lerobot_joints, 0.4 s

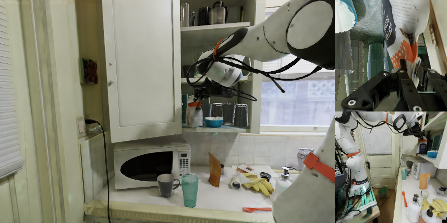R joints -13 -15 -6 -119 28 153 -29, 627 -194 538, 78 -3 -62, 13 99 12, 22. Camera -83 414 569, 86 -50 -10, -50 -86 -2
{"j1.pos": -12.9, "j2.pos": -15.1, "j3.pos": -6.2, "j4.pos": -119.0, "j5.pos": 28.1, "j6.pos": 152.5, "j7.pos": -28.6, "grip.pos": 25}

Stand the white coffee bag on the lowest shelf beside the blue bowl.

{"j1.pos": -20.0, "j2.pos": -1.6, "j3.pos": 1.5, "j4.pos": -108.2, "j5.pos": 3.1, "j6.pos": 159.9, "j7.pos": 5.0, "grip.pos": 0}
